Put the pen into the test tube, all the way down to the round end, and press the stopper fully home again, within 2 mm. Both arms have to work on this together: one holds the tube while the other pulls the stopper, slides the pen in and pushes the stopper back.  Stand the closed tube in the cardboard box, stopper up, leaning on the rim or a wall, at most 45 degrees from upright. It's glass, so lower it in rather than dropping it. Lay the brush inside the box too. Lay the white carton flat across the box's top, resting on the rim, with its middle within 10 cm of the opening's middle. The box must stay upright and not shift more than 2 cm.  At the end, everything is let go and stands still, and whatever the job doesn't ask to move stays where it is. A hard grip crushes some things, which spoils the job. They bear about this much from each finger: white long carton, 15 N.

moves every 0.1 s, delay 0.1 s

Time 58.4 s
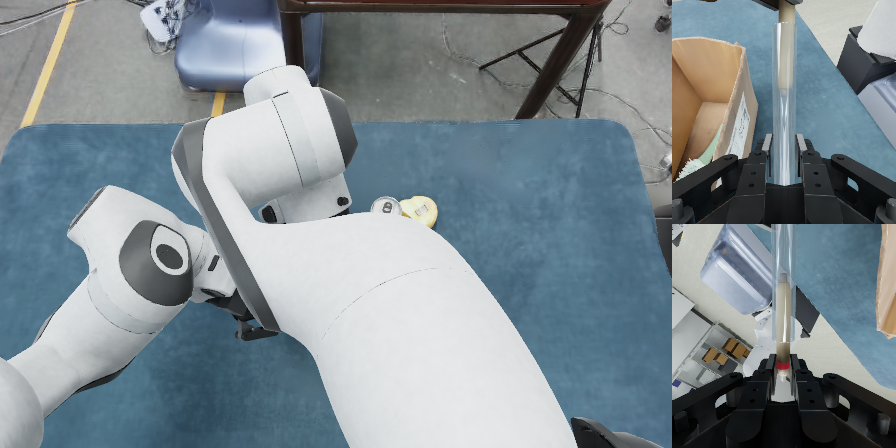C567 R507655277532558425565544562012e524573227 L486677284567571478468500405019e432556206

R492504506
R494504505
R496503504
R499500502
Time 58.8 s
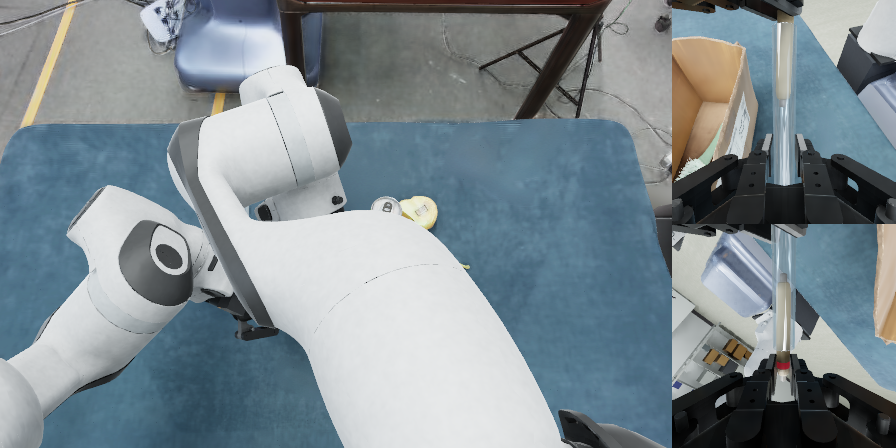C567 R505657278532558425565544562012e523574228 L486677284567571478469500405019e432556206

R501497500
R502496499
R502496499
R501497499
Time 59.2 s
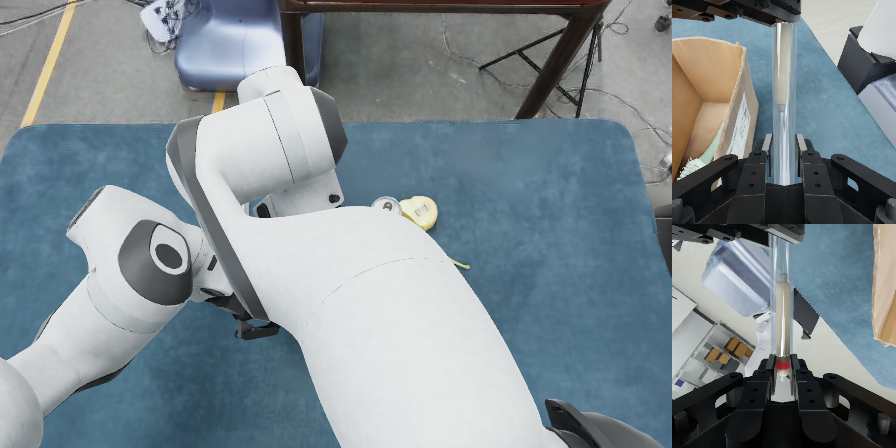C567 R505657279532557424566544561012e523575229 L486677284567571478469500405019e432556206

R501498499
R500499498
R500499498
R500499498
R500499498
R500499498
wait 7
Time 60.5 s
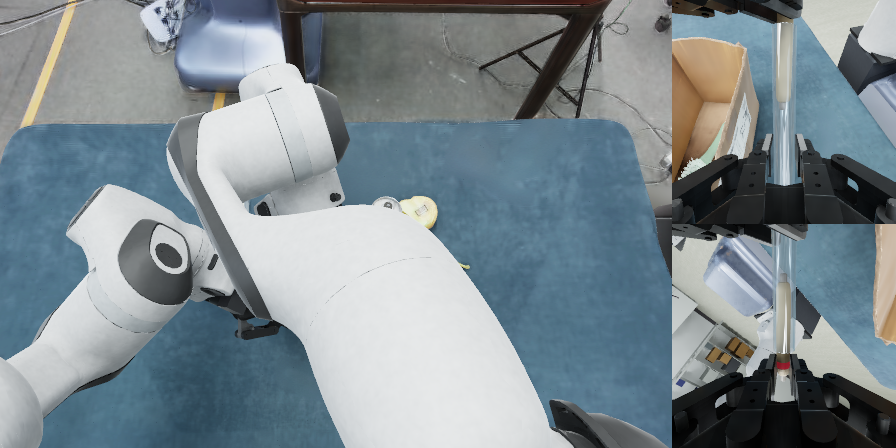C567 R505656279532557424566544561012e523575229 L486677284567571478469500405019e432556206

hold
hold
hold
hold
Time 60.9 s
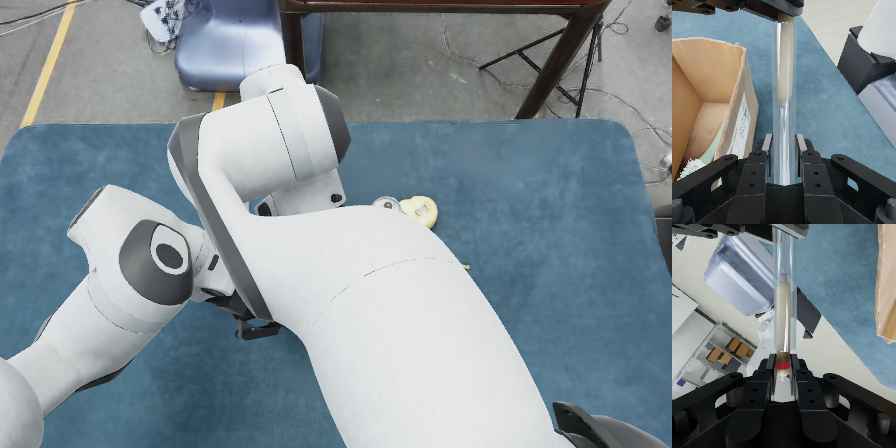C567 R505656278532557424566544560012e523575229 L486677284567571478468500405019e432556206

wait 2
R500501501501499500527
R500501501501499500527
R500500501500499500527
R501500501500499500516
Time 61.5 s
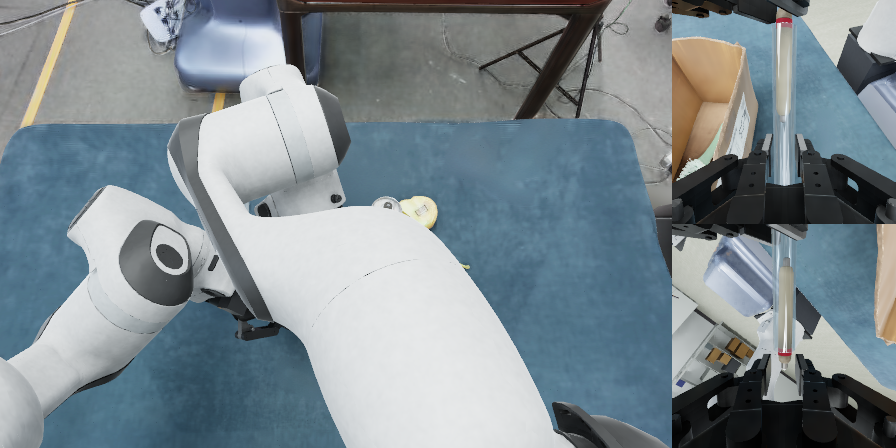C567 R505656278532557424566544561036e523575229 L486677284567571478468500405019e432556206

hold
hold
R510491498
R518482494
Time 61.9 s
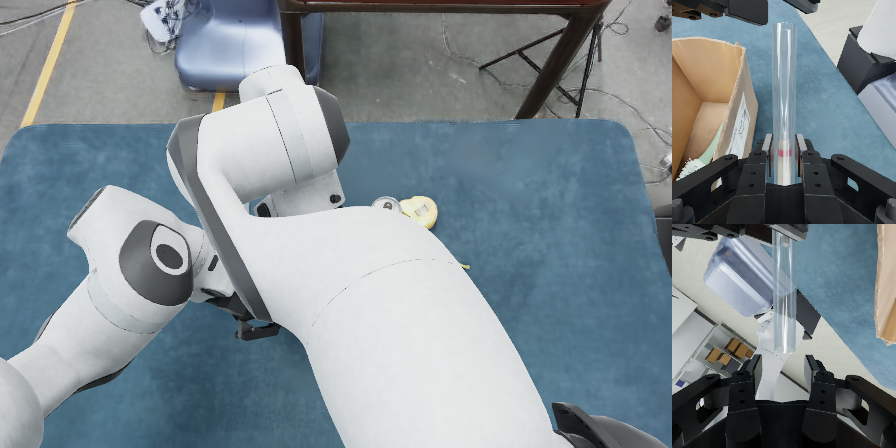C567 R505656278532557424566544561039e524574228 L486677284567571478468500405019e432556206

R535474493503498503500
R549469491505497506500
R569476496513495516500
R583486500520493525500
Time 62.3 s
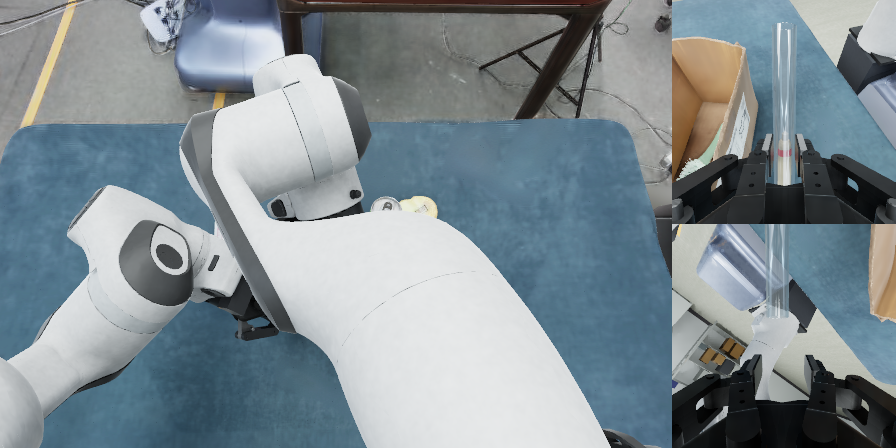C567 R515650279532562428562543565039e531568222 L486677284567571478468500405019e432556206

R589499501525492530500
R590507498528492533500
R578524495530493533500
R566538495531494532500
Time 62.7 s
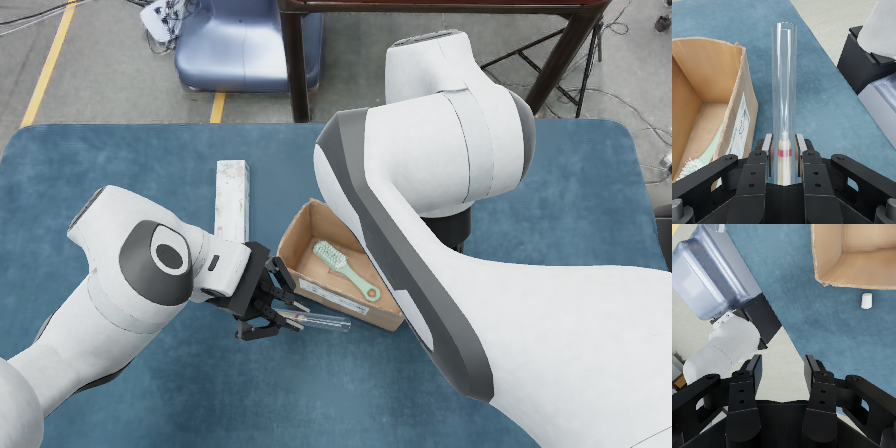C567 R541651284512586451543540581039e550558206 L486677284567571478468500405019e432556206

R550557494531496531500
R539571495531497531500
R530580496530500531500
R527584497530502531500e511502503
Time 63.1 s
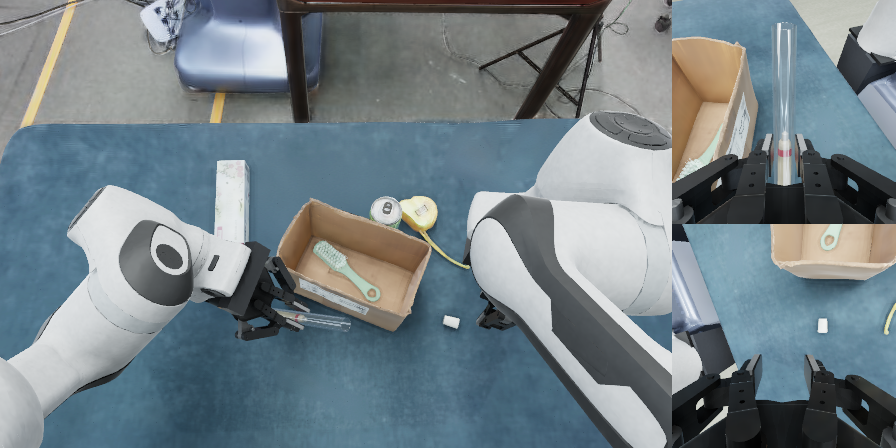C567 R556670285481596481528524593039e565555191 L486677284567571478468500405019e432556206

R528582500528505530500e495503533
R530579499524510522500
R531560508519506517500e549516534
R529554513517505513500e587531520
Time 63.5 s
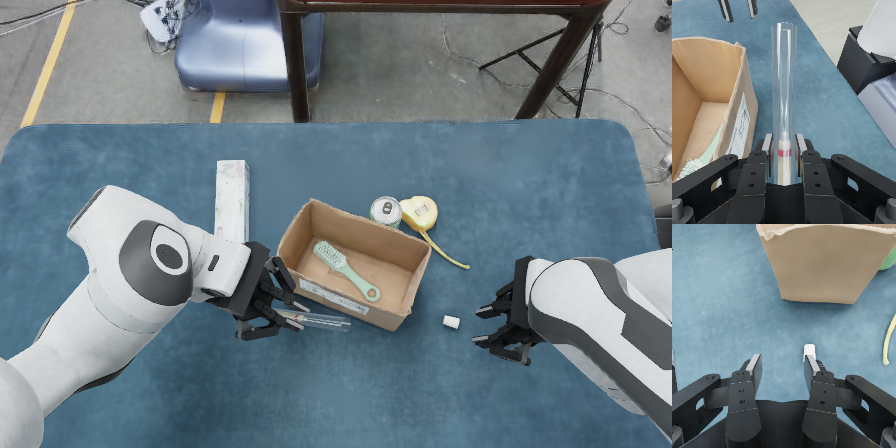C567 R561690282454589504528511595039e570556192 L486677284567571478468500405019e432556206

R525550517518505515500e617547505
R517542514515504515500e610545500
R510537509512503515500e601543497
R503532503508502515500e585538497
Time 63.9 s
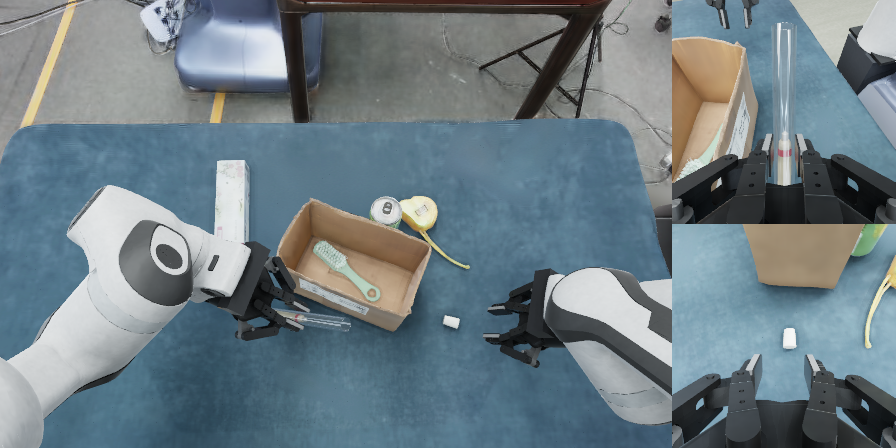C567 R568697286452586514531502595039e582560196 L486677284567571478469500405019e432556206

R496522502506501512500
R498507507505500507500
R506497512504500502500
R513495513503500498500
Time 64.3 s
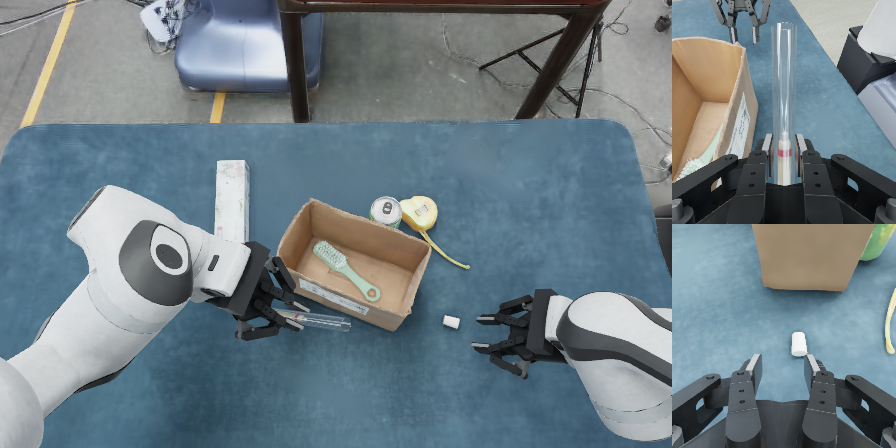C567 R563703283440579517531504595039e598568195 L486677284567571478469500405019e432556206

R517496511502500497500
R517496511502500496500
R515496510502500497500
R512498506
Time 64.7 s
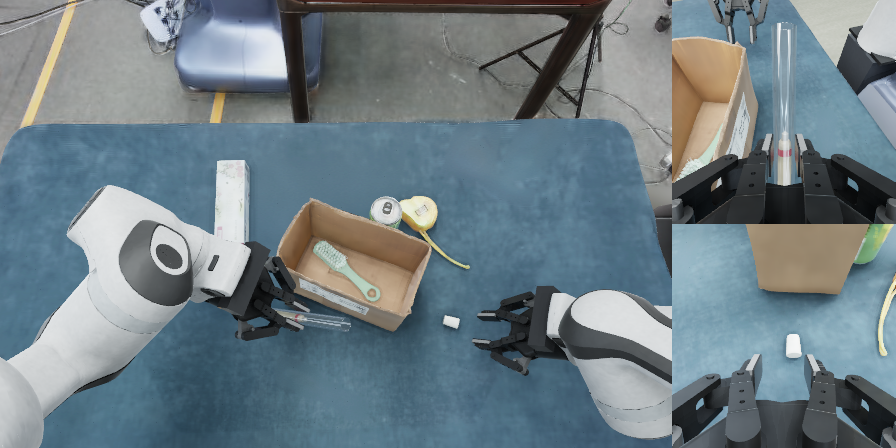C567 R565702286442579518532501595039e599568195 L486677284567571478469500405019e432556206

R508500502
R504501499
R501501497
R499501497
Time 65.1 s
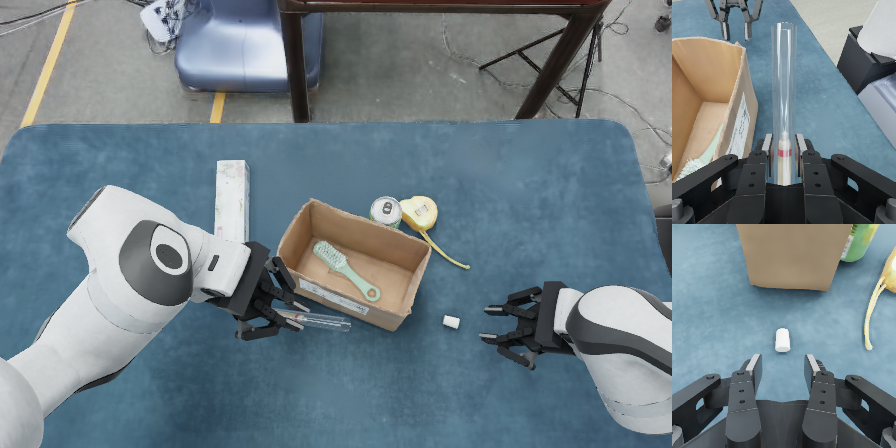C567 R567702287442579520532500595039e599568195 L486677284567571478469500405019e432556206

R499500497
R499500498
R499500498
R499500498
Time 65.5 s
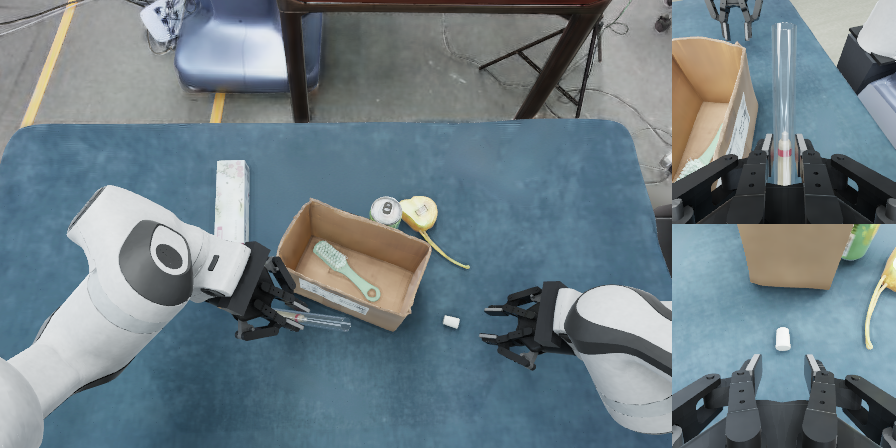C567 R567702287443580519531500595039e598568196 L486677284567571478469500405019e432556206

R498500498
R498500498
hold
hold
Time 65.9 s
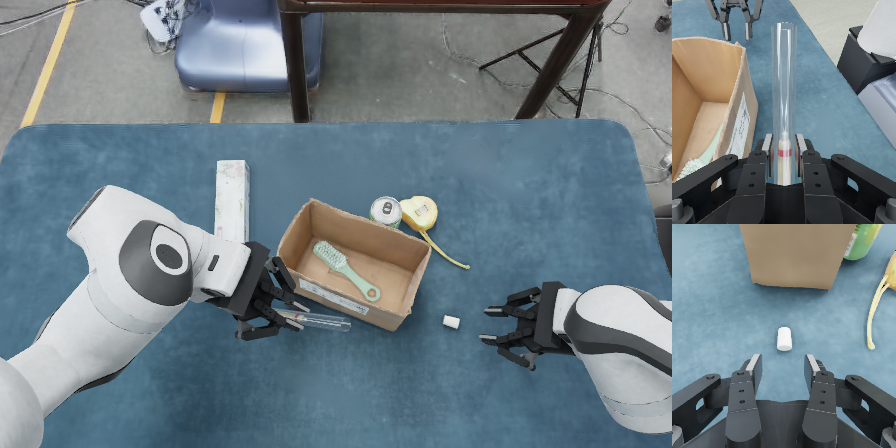C567 R567703286443580518531500595039e598568197 L486677284567571478469500405019e432556206

hold
R492509503
R485519507500499500500
R479527510e532527520
R475532515e540536523
R474528516502501503500
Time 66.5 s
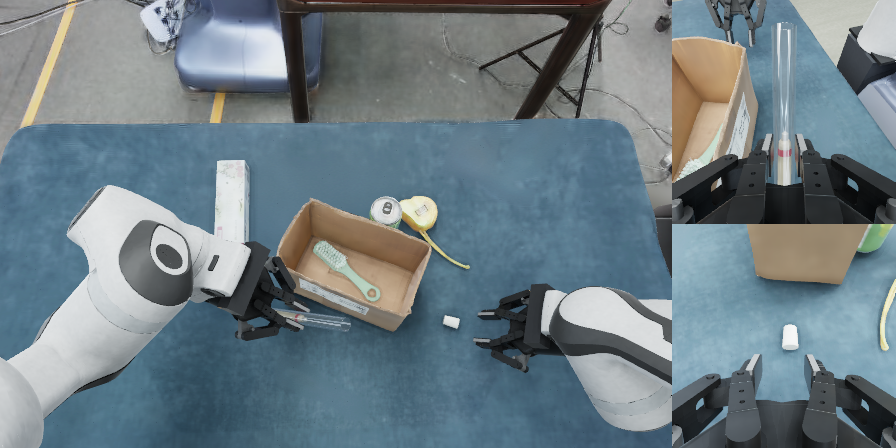C567 R564708286446583514528502596039e600570201 L486677284567571478469500405019e432556206

R474525516503502506500
R480519514503502506500
R487514513503503505500e535533503
R491509514503503503500e532530499
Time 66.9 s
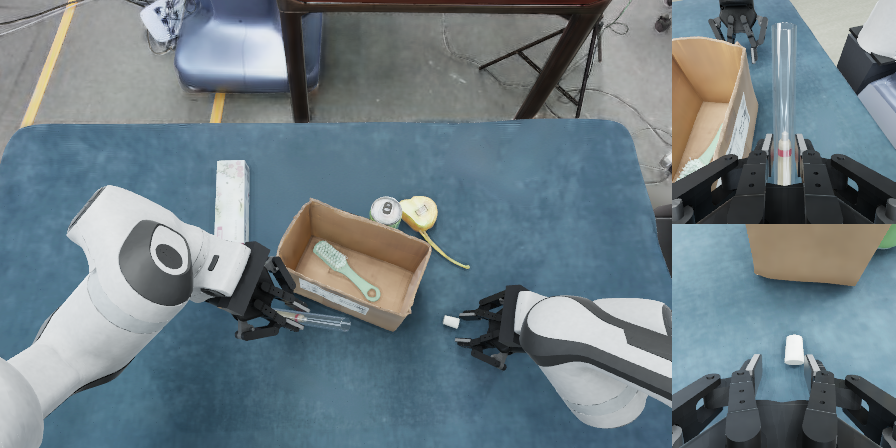C567 R558715286444582514526502596039e606576205 L486677284567571478469500405019e432556206

R493507514503504504500
R492505512503504505500
R494503511503503505500
R496502511502503504500
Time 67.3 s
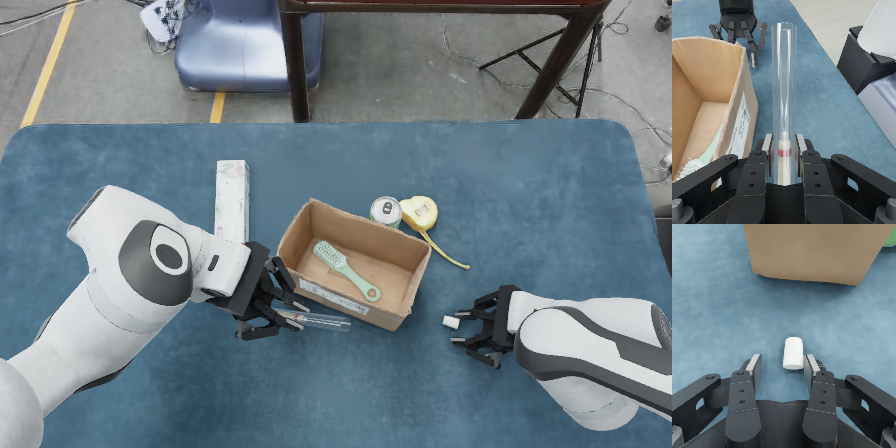C567 R557716287444582514527502596039e609579206 L486677284567571478469500405019e432556206

R497501511502503503500
R497500511502503503500
R497501511502503503500
R496501510502503503500
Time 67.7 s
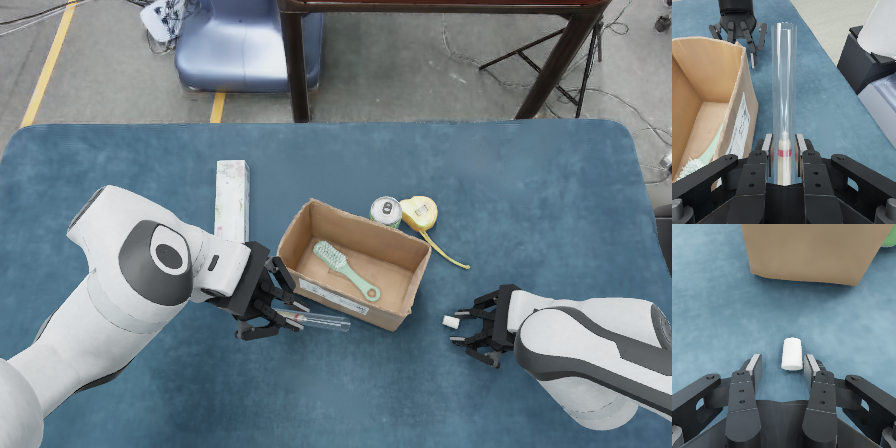C567 R557716288444582515528501596039e610580206 L486677284567571478469500405019e432556206

R496501507502502503500
R497501504501501502500
R498501502
hold
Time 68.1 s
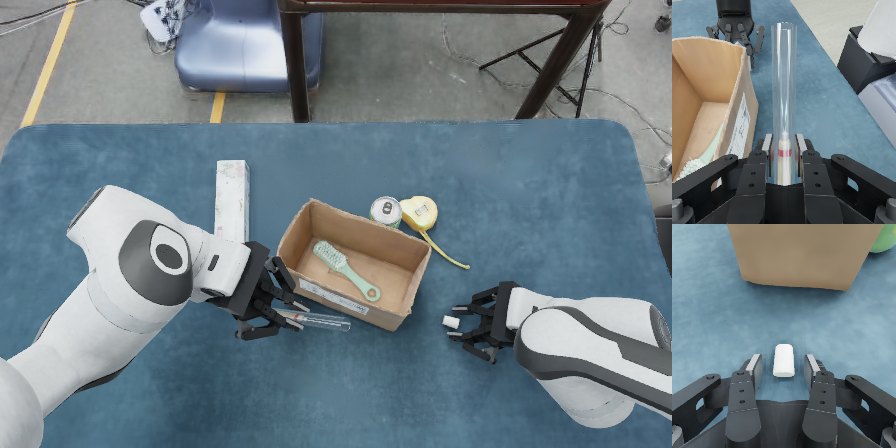C567 R556716290442580517530501595039e613583206 L486677284567571478469500405019e432556206

hold
R502499498
R501499498
R501499498500500499461
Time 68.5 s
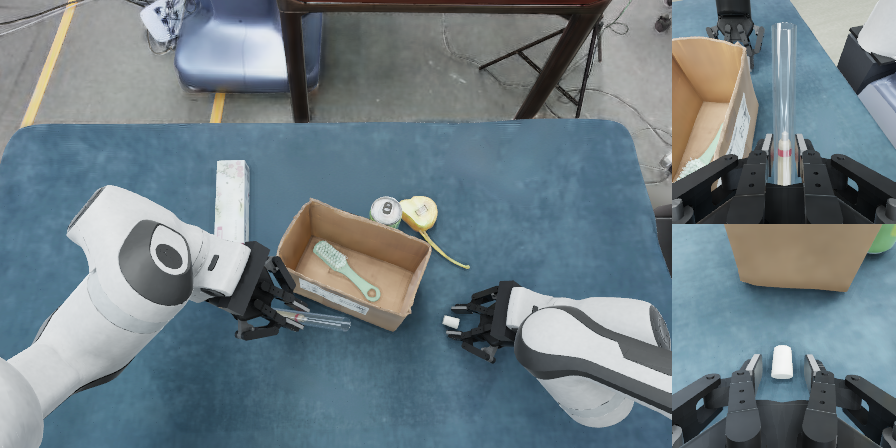C567 R556717290442579518530501595039e613584206 L486677284567571478469500405019e432556206

R501499498500500499461
R501499498500500499463
R500500495499499500479
R501498494499499500481
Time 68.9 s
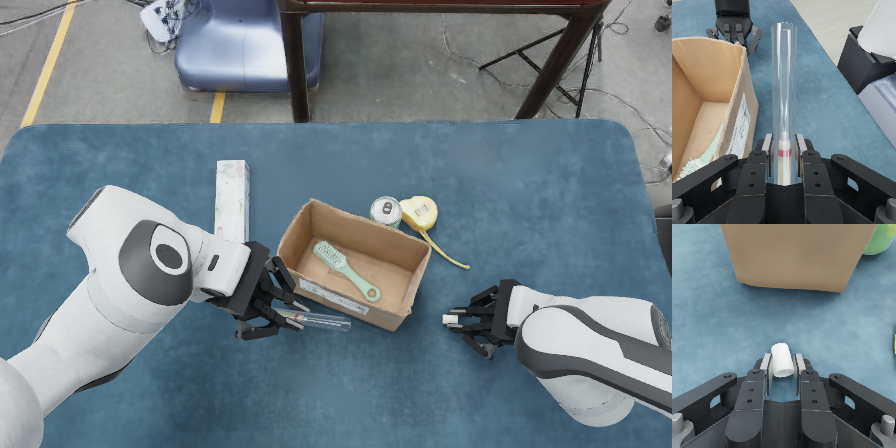C567 R556716291442579518530500595019e613583206 L486677284567571478469500405019e432556206

R501498494499499500481e503501492
R500485493499499499481e497492483
R499471493498500499490
R493449491496500493490
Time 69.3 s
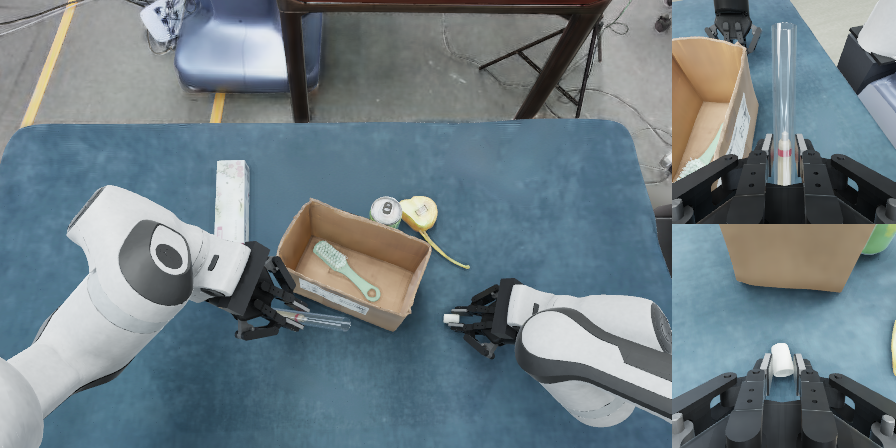C567 R556713292443580519530499595019e612581202 L486677284567571478469500405019e432556206

R490434486493499486490
R487425479489499476490
R487427471485499468490
R487431467482500464490e406443450
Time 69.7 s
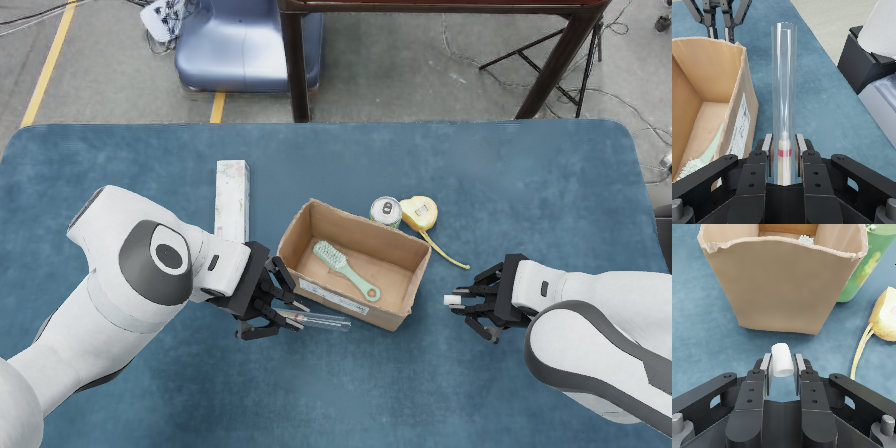C567 R551688295450584520530496595019e602571191 L486677284567571478469500405019e432556206

R486429467480501461490e423461451
R485420470481502460490e441475454
R484409475483503461490e454484462
R473409478486503464490e463489474
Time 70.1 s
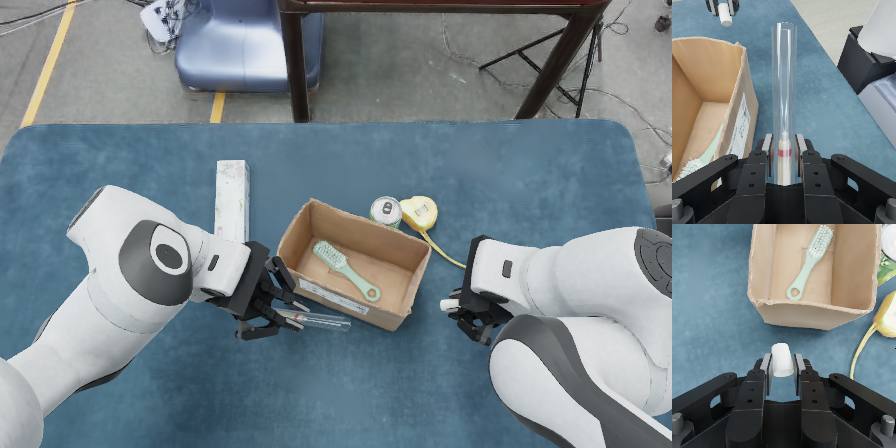C567 R545670288479598506529500596019e585560180 L486677284567571478469500405019e432556206

R460414479489503469490
R443443476492502480490
R434472474493501488490
R431499475494500494490
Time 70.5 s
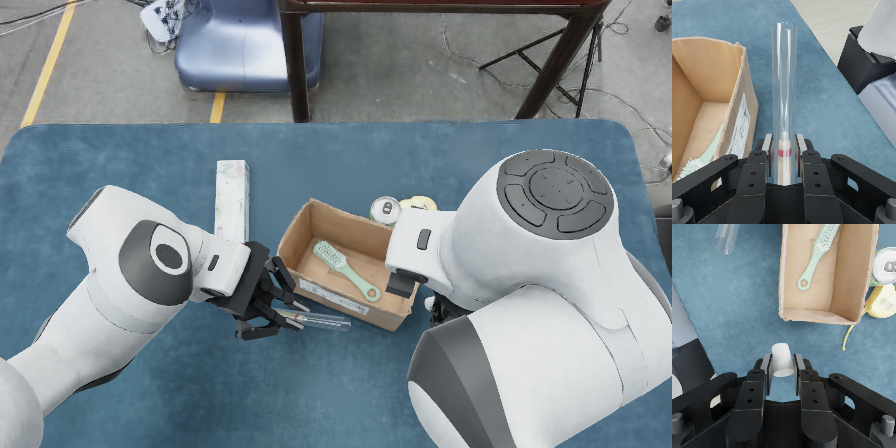C567 R529645283505600503531496595019e577558175 L486677284567571478469500405019e432556206

R429514477493500497490
R441524486493500498490
R454529495493501498490
R472525500494501499490
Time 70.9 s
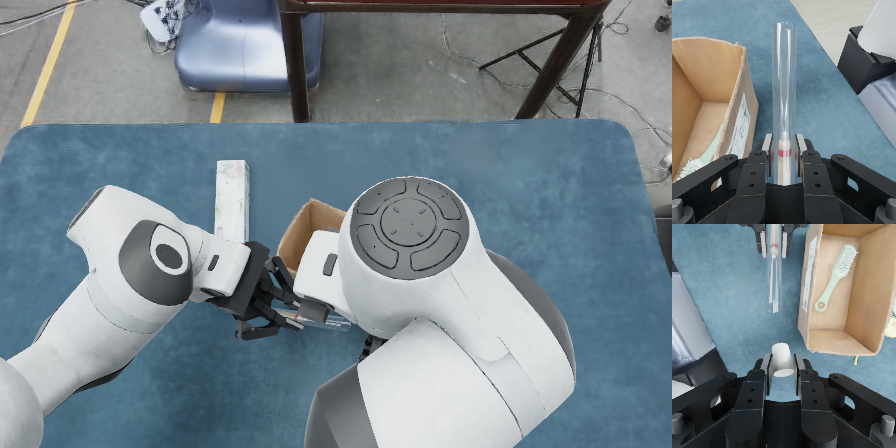C567 R511647277507600502531496595019e573557179 L486677284567571478469500405019e432556206

R484520501495501500490
R491513499495501500490
R493508497496501501490
R493506495496500501490
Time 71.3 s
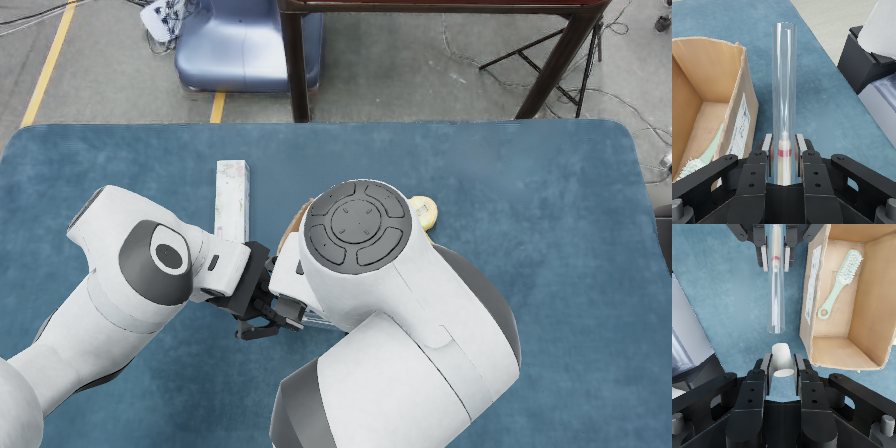C567 R509650279509600501531496595019e569555182 L486677284567571478469500405019e432556206

R493507495495500501490
R495507495496500501490
R497506497497499500490
R498504498
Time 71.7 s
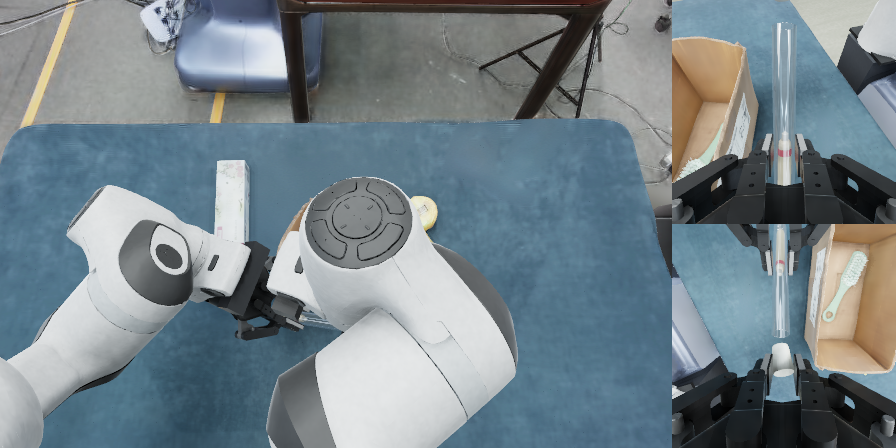C567 R507652277507600498533500595019e568555183 L486677284567571478469500405019e432556206

hold
hold
R501498500
R502498500
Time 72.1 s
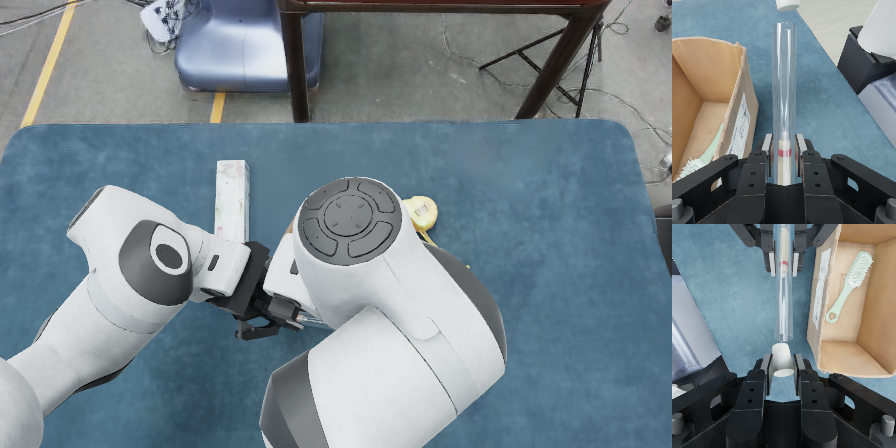C567 R507652277508600497531500595019e567555184 L486677284567571478469500405019e432556206

R502499499
R502499499
R502499499
R502499499
R502499499
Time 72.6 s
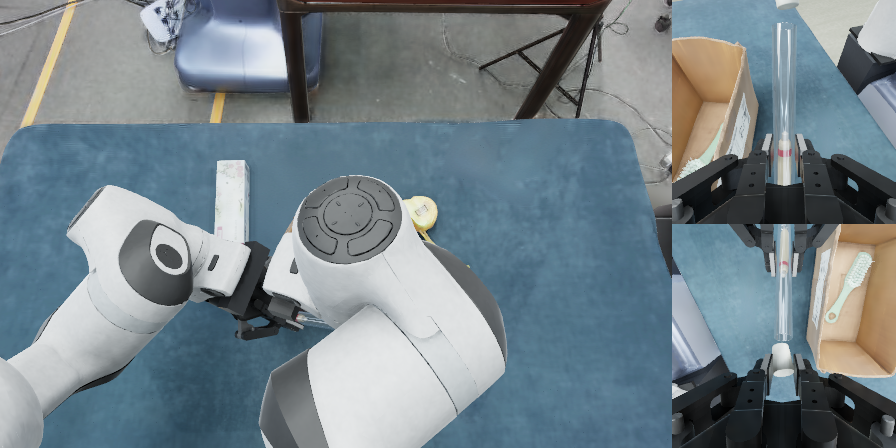C567 R507652277508600497531500595019e567555184 L486677284567571478469500405019e432556206

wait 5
R500500499501501501490
R500500499503502501490
R500500498504503501490
R500501498505504502490
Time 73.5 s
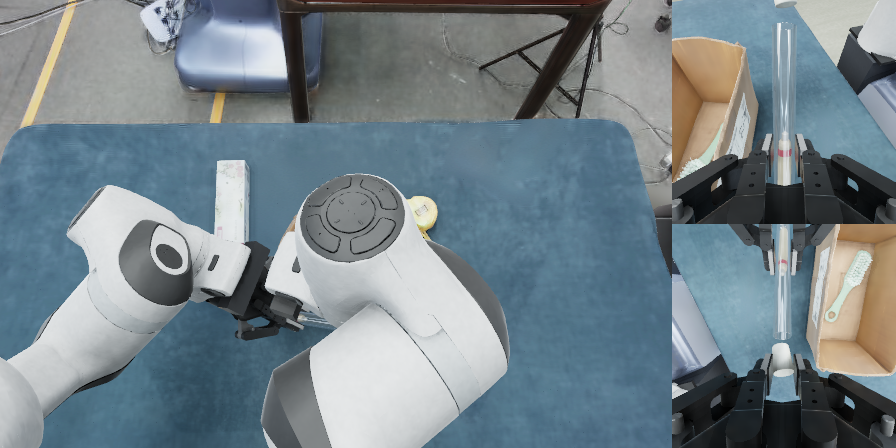C567 R507652277508600497532500595019e567555183 L486677284567571478469500405019e432556206

R500502498506505502490
R501504498507505502490
R501505498508505502490
R502505498508505502490
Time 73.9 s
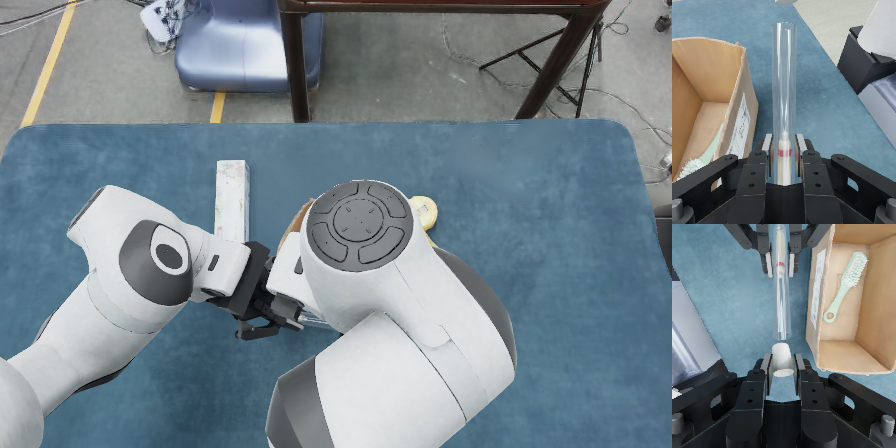C567 R507652277506600500535498594019e568555182 L486677284567571478469500405019e432556206

R502505499508505501490
R503504499509505501490
R503504500509505501490
R503504500509505501490
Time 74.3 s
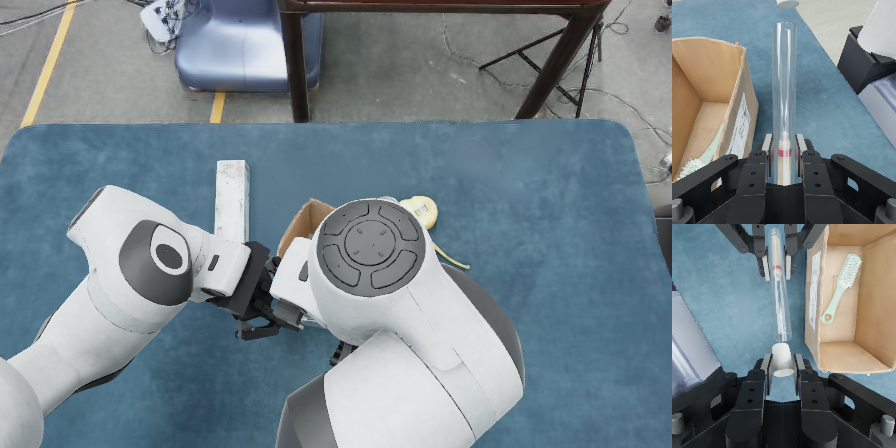C567 R507652277504600504539495592019e570556179 L486677284567571478469500405019e432556206

R503503500507504500490
R503503500506503500490
R502503501505502499490
R502503501505501499490
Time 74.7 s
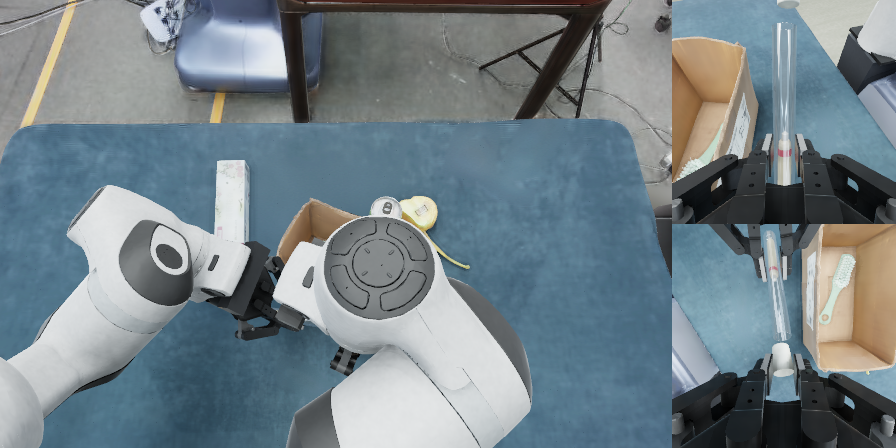C567 R507652276503600506541494591019e571556178 L486677284567571478469500405019e432556206

R502503502505501499490
R502503500504501500490
R501501499
hold
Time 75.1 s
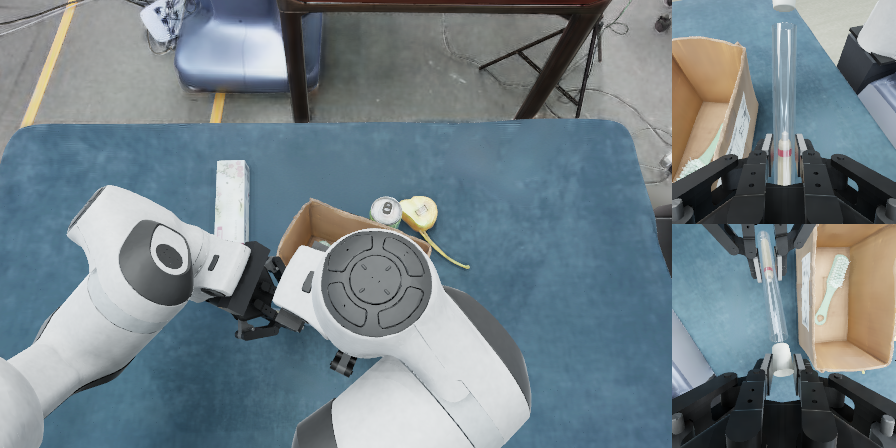C567 R508653277503599510542490590019e572556177 L486677284567571478469500405019e432556206

hold
hold
hold
hold
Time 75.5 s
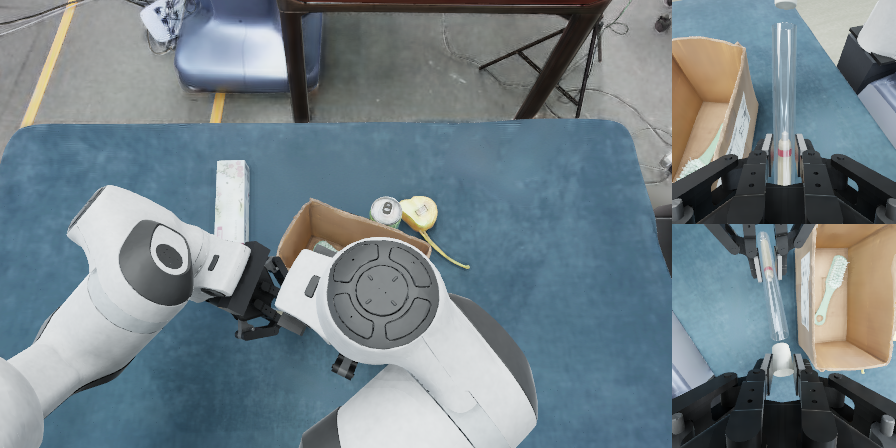C567 R508653276503599511542489590019e573557176 L486677284567571478469500405019e432556206

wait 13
R496505503
R491509504
R491508504
R493506503
R495503502
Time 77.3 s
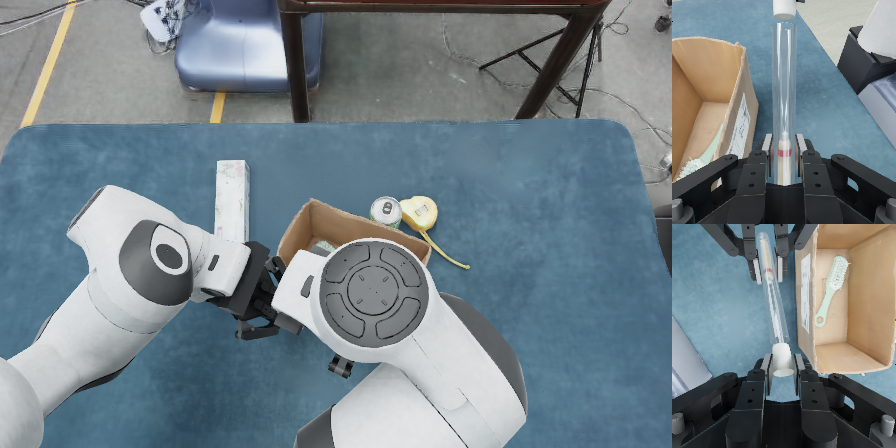C567 R507655277504599511542489590019e571556178 L486677284567571478469500405019e432556206

R496500502
R497499502 L501498499
R497499502 L501498499
R497499501 L501498499
R497499501
R497499501
R497499500 L500499498
R497499500 L500499498
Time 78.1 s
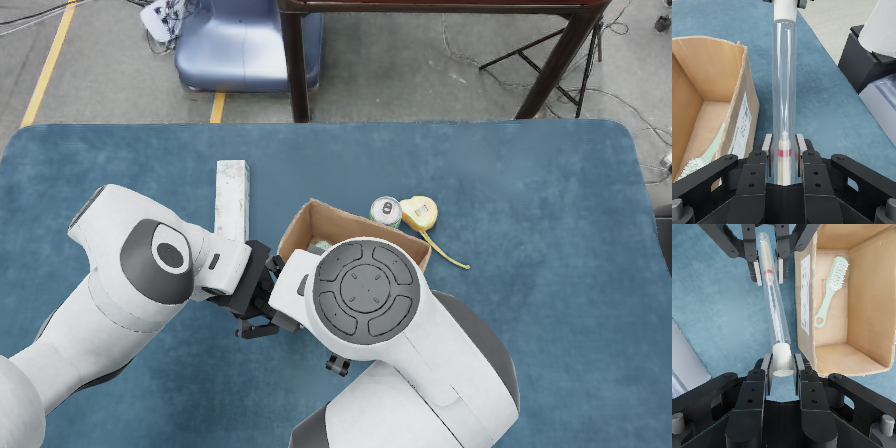C567 R506655277504599511542489590019e570556178 L486677284567571478469500405019e432556206

R498499500 L500499498
R498499500 L500499498
R498499500 L501499498
R498499500 L501499497
R498499500 L501499497
R498499500 L501499497
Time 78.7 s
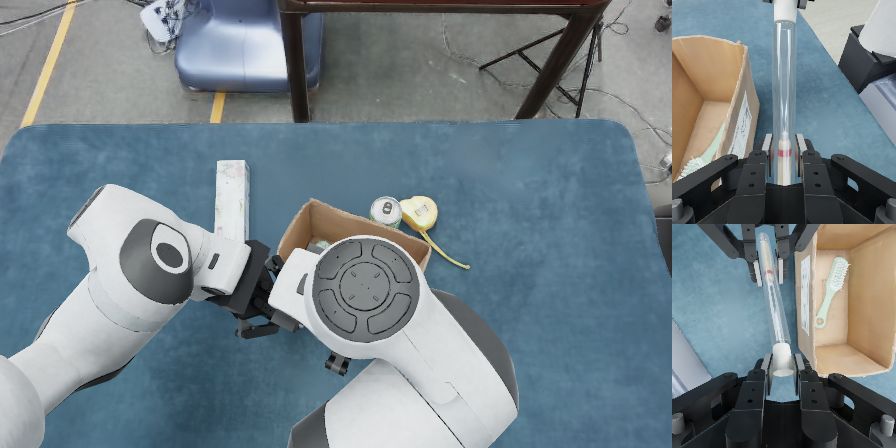C567 R506655278504599510543489590019e570556179 L486677284567571478469500405019e432556206

R498499500 L501499497
L501499497
L501499498
L501499498
L501499498
L500500498
L500500498
hold
R496504501
R493508503
R489512505
R486515507
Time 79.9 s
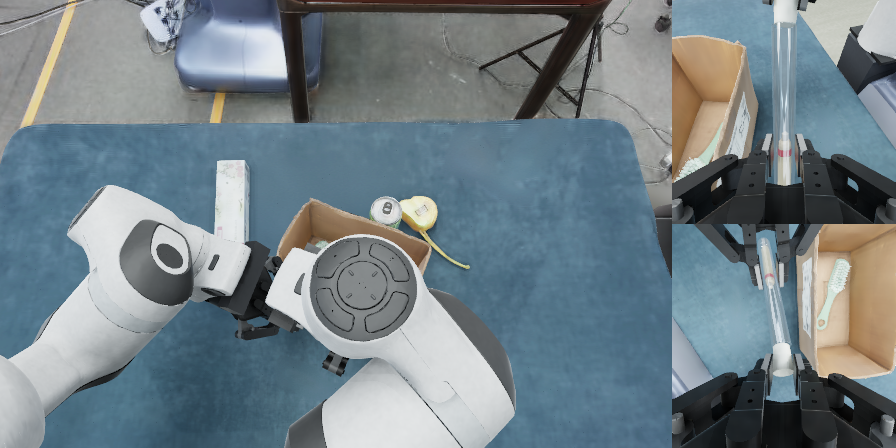C567 R505656277503599510542490590018e570556180 L485678284567571477469499405019e432556206

R484517509 L501498500
R482519510 L503497500
R481520510 L505496500
R480522511 L509494499
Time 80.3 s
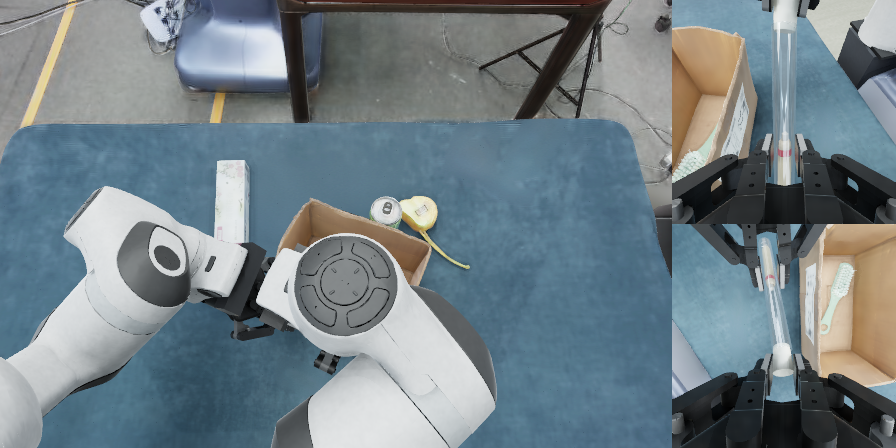C567 R502658278503600509542490590018e567555182 L483679284565573479470499405019e432556207

R483520510 L512492498500501497490
R486518509 L514490497499502496490
R488516507 L517488496499502495490
R489514507 L518487495499503495490
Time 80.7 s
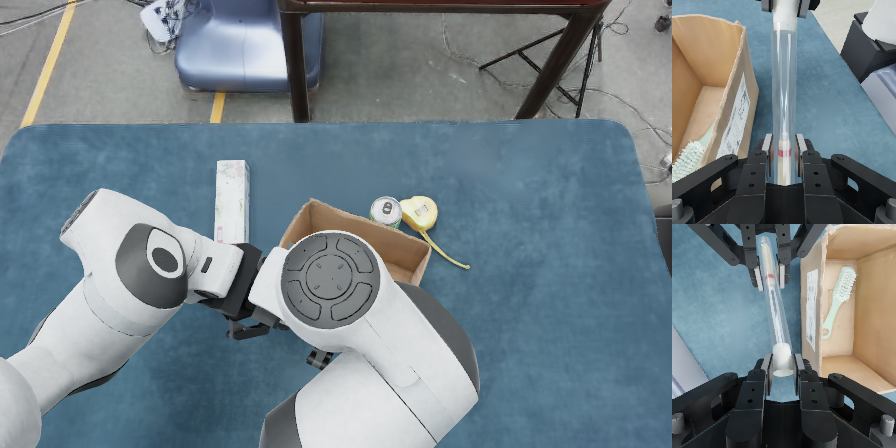C567 R500660279504600509541490591018e565555184 L481680285564574480470500404019e432556207

R490514506 L518487495499503495490
R490513507 L518487495499502495490
R490513507 L518487495499502495490
R490513507 L518487495499502495490
R496506503501501501490 L518487495499502495490
R502498499500500501490 L518487495499502495490
R502498500500500501514 L518487495498502495490
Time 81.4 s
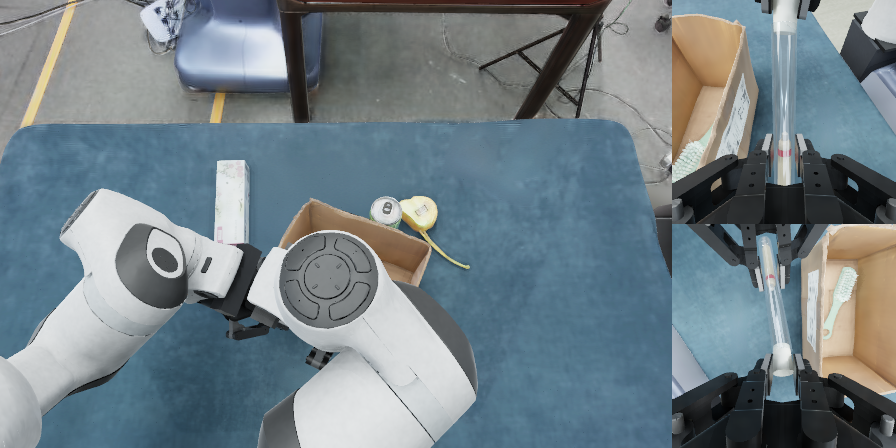C567 R500660279504600509541491591018e565555184 L481680285564574480470500405019e432556207

R502498500500500501514 L518487495498502495490
R502498500500500501514 L518487496499502495490
R503499499500500500506 L514489500500501496490
R505501498497498498500 L505495507
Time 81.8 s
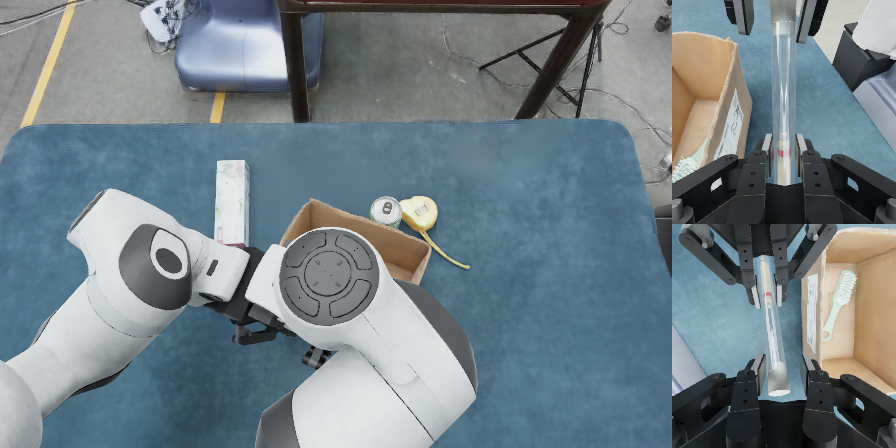C567 R499659279502600509542491590032e565555184 L486677281567571476466500406019e432556206

R506502498495496497500 L497500509
R505502499492494497500 L494503509
R504502500491493496500 L494504508
R503502501490493495500 L494504507
